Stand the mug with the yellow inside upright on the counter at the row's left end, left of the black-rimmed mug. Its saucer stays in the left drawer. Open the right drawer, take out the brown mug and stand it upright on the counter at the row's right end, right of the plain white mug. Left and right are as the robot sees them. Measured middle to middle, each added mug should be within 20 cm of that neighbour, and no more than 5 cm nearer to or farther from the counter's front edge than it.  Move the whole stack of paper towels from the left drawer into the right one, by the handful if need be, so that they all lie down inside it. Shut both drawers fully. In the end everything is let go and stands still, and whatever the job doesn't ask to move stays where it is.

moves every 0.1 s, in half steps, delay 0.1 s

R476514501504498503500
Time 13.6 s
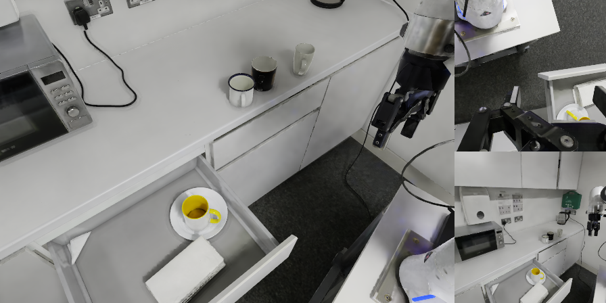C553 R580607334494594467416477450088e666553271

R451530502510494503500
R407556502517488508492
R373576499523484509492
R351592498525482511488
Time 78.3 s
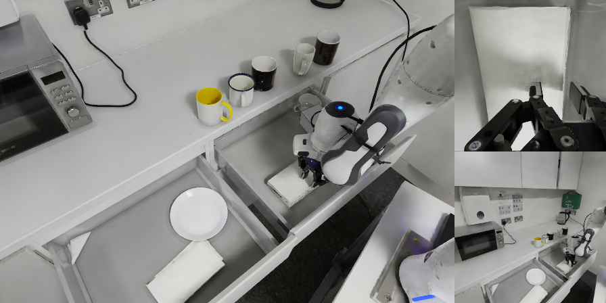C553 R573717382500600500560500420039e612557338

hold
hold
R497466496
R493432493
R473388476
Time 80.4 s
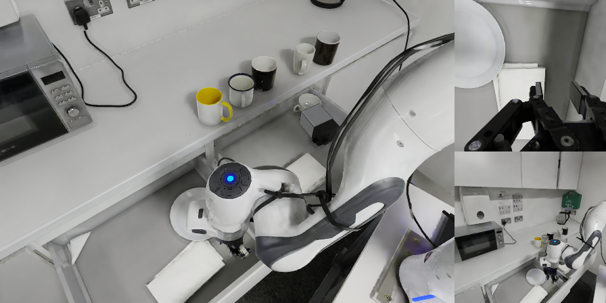C553 R498692310499600502568502427039e594555313

R390562421494502497500
R425548460494502497500
R450536483
R466524497
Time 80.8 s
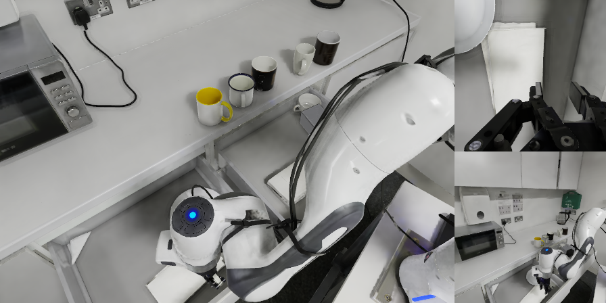C553 R488697300500600501568500427039e584563313

R476518501
R480516497
R482516496
R487516494
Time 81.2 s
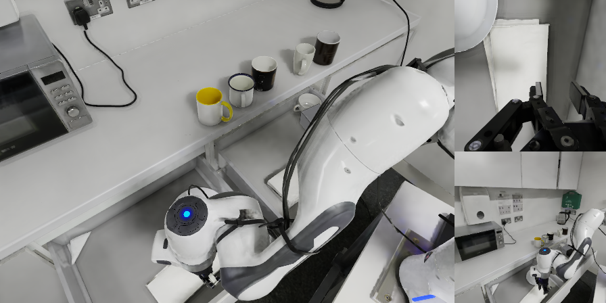C553 R486698301500600500568500426039e582565314

R491514495
R494508497
R496502499
hold
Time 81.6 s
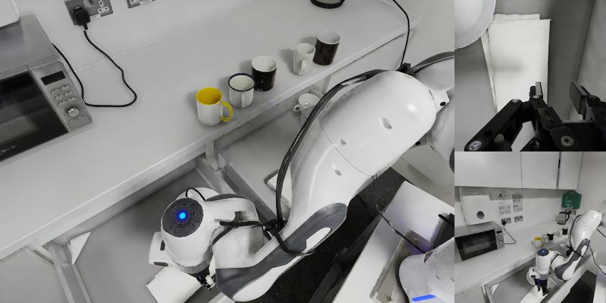C553 R485700300501600499567499426039e580566314

R502494502
R504496501
R504496501
R504496501
R504496501
R504496501
R504496501
R504496501
R500520500
R498546498
R493580495
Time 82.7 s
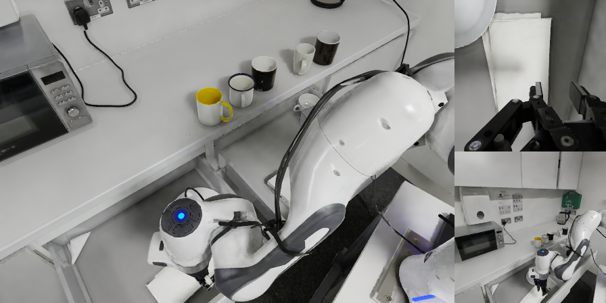C553 R485701301501600500568500426039e579568314

R485610488
R476620485
R470622484497502506500
R469598488497502506500
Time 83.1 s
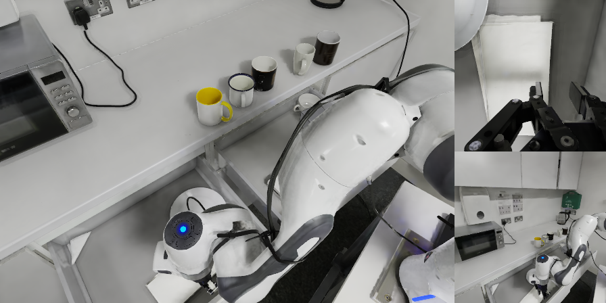C553 R486714300503600501569499427039e574573314

R471574490497502506500
R473546492497504506500
R475526493497504506500
R477516493497504506500
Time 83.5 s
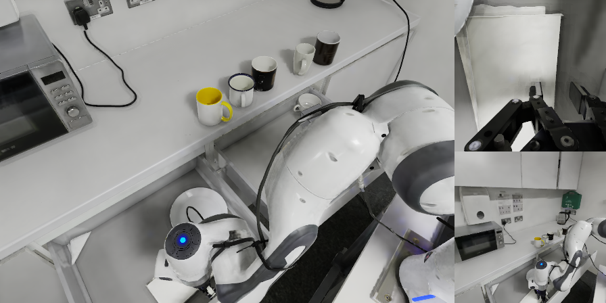C553 R484722300503600501569499427039e570579314

R481512493497502506500
R483514494497502506462
R487516492497502506462
R487516492497502506464
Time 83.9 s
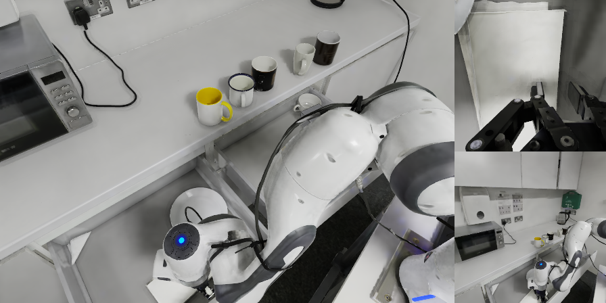C553 R483722299502600501568500427026e569579314

R491512495497502504475
R494508497498502502485
R498508498498500500492
R500508500498500500492
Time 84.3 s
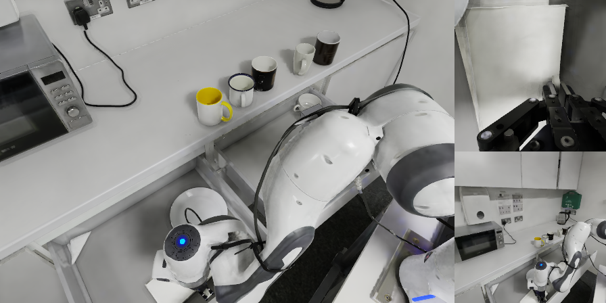C553 R482722299501600501568500427009e569580314

R500506500498500500492
R500506500
R500506500
R500504500
R500504500
R500504500
R500504500
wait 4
R500476498
R503450496
R500420500
R499392506
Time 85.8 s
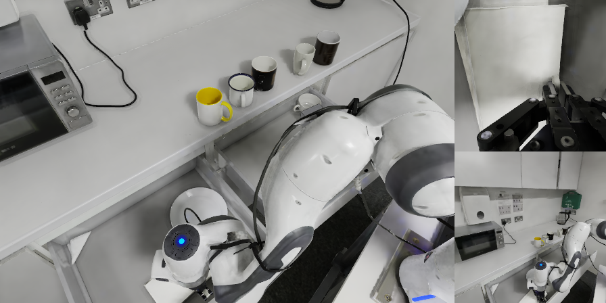C553 R481721299499600500568500426009e569579315

R493374521
R493366533
R486372547501498494492
R479384554501496494492
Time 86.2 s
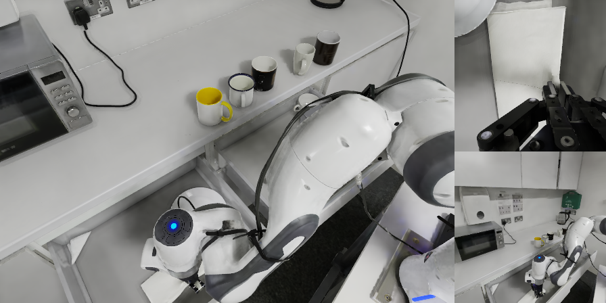C553 R475707303497600500567502425009e573575316

R484382558499496492492
R490376557499496492492
R502360557497496492492
R515348556499496494492
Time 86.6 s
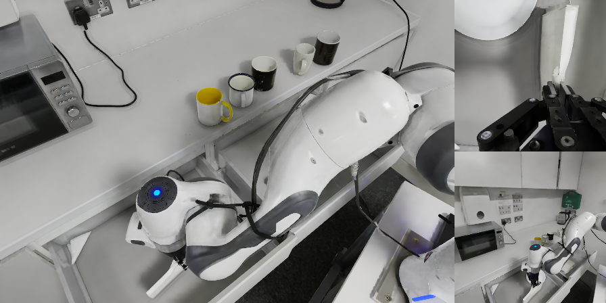C553 R469691314497600501566502425009e578570318

R542356576499496494492
R568368596499498494492
R601406619497498492492
R630440632497500492492
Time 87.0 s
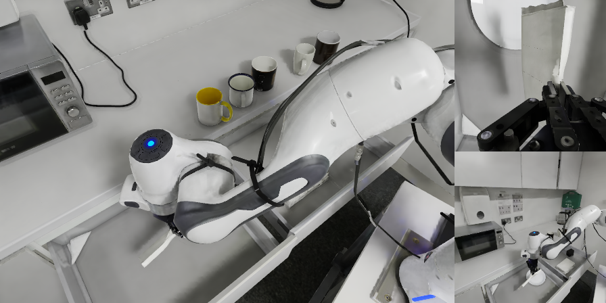C553 R471676329497600501566503425009e584565320

R649468637497500492492
R657480636497500494492
R656482634
R652478633500500498492
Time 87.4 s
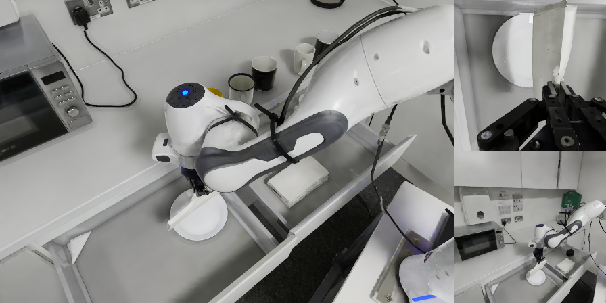C553 R488675353500600499564500423009e593559325

R648476631
R644476630500500500492
R640476628500502500492
R638478628
